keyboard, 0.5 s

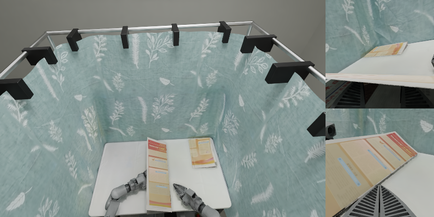R 56 1264 458, -65 34 68, 72 0 69, 0. L -63 1252 554, 83 18 52, 47 27 -84, 79. Camera 1291, -2 71 70, 100 2 0

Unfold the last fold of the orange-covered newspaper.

L> a2 r21
